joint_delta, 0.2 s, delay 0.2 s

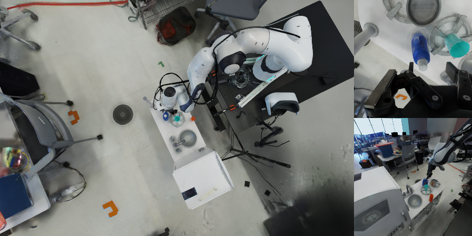R joints -22 78 19 -81 -18 164 -47, 691 -18 152, 19 19 -96, -69 72 1, 63. Camera 683 155 1511, -3 -8 -100, -92 40 0

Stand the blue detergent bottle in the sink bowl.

R480512522520491483453501
